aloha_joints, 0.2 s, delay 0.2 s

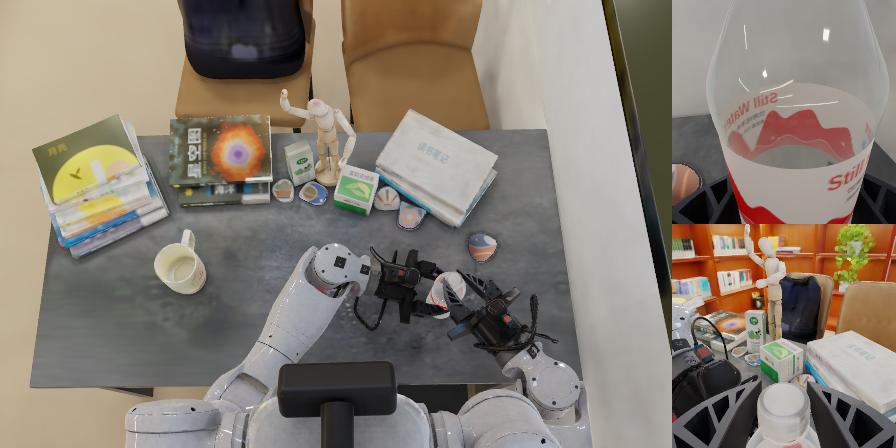R joints 31 72 -64 -133 24 1 36, 289 -211 219, 82 52 -23, 53 -85 -1, 31. L joints 81 -94 -59 -74 16 0 -68, 287 -221 99, -16 -94 -31, -99 16 0, 55. Camera 13 -9 1305, 34 1 -94, -1 -100 -2
[1.406, -1.643, -1.037, -1.290, 0.276, 0.004, -1.189, 0.61, 0.542, 1.252, -1.109, -2.318, 0.411, 0.020, 0.633, 0.34]

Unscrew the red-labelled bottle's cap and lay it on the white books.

[1.288, -1.667, -1.026, -1.165, 0.238, -0.046, -1.298, 0.15, 0.670, 0.993, -1.035, -2.136, 0.568, -0.005, 0.922, 0.00]
